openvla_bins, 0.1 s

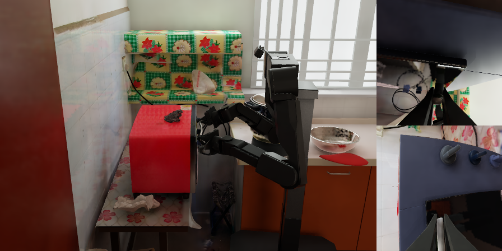R 68 -26 1990, -75 19 64, 41 88 22, 10. L 56 58 1782, -71 -18 68, -11 -93 -36, 11. Camera 949, 0 -94 -34

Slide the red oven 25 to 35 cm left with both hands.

126 127 125 127 127 129 0 128 127 128 129 129 129 0
